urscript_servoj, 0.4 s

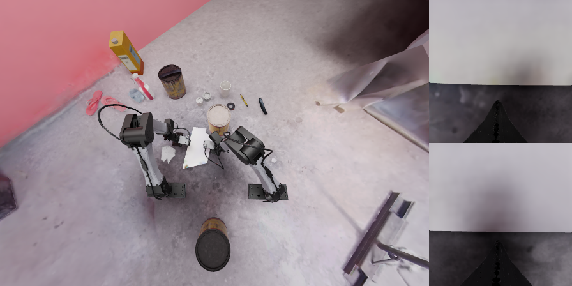R joints 44 143 67 4 -14 -35, 277 34 14, 5 36 -93, 99 -17 -1, 0. L joints 6 138 63 -20 21 106, 321 250 32, -4 -37 -93, -98 18 -2, 0. Camera 64 0 907, 29 2 -96, 2 -100 -2
servoj([0.7602, 2.4951, 1.1634, 0.0650, -0.2409, -0.6077]) # right
rq_move(255) # right
servoj([0.0996, 2.4085, 1.0980, -0.3419, 0.3598, 1.8581]) # left
rq_move(255) # left

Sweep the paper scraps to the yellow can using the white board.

servoj([0.7609, 2.5012, 1.1698, 0.0707, -0.2361, -0.5974]) # right
servoj([0.0953, 2.4629, 1.1006, -0.3025, 0.3605, 1.8432]) # left
